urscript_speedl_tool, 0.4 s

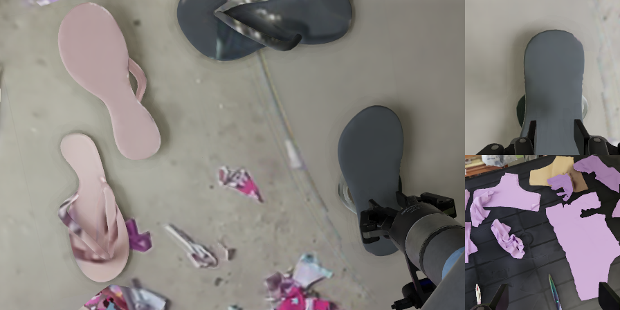R 1146 -64 -124, 0 86 51, 100 1 -2, 88. L 345 976 -202, -2 99 10, -97 1 -26, 41. Camera 368, 11 99 -13, 99 -11 0

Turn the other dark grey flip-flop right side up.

speedl(in_tool([0.000, 0.000, 0.000, 0.00, 0.00, 0.00]), a=5) # right
rq_move(0) # right
speedl(in_tool([0.041, -0.003, -0.031, 0.03, 0.23, 0.10]), a=5) # left
rq_move(1) # left
